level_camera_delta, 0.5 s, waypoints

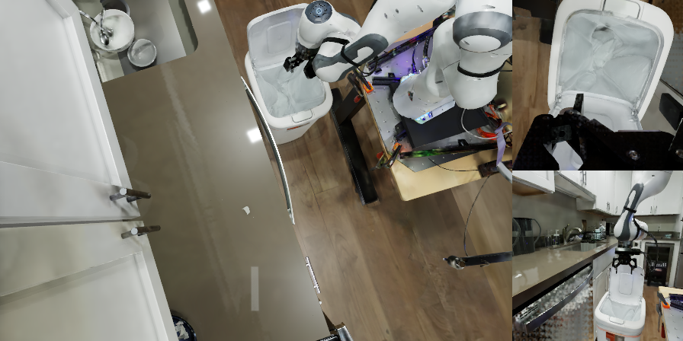R 167 1244 533, 0 100 0, -86 0 -50, 87. Camera 1149, 0 99 12, 100 0 0

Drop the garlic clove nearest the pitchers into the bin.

done
